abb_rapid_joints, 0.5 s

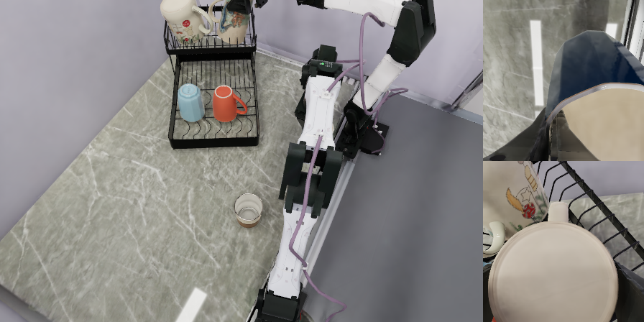R joints -12 80 73 -8 -13 5, 444 -350 331, 97 4 -24, 0 -99 -14, 79. L joints -75 132 130 -69 2 14, 132 -172 143, 6 -33 -94, -100 -2 -5, 6. Camera 32 390 862, 25 -44 -86, -88 -47 -1
T_ROB_R: MoveAbsJ [-12.0,80.1,72.6,-7.6,-12.7,5.5], vmax, fine, tool0;
T_ROB_R: g_MoveTo 79.0;
T_ROB_L: MoveAbsJ [-74.6,132.4,130.0,-68.5,1.8,13.8], vmax, fine, tool0;
T_ROB_L: g_MoveTo 5.5;

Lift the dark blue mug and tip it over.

T_ROB_R: MoveAbsJ [-13.6,75.2,73.2,-15.9,-18.8,6.7], vmax, fine, tool0;
T_ROB_R: g_MoveTo 87.2;
T_ROB_L: MoveAbsJ [-66.3,93.8,85.6,-33.4,0.3,55.1], vmax, fine, tool0;
T_ROB_L: g_MoveTo 0.0;
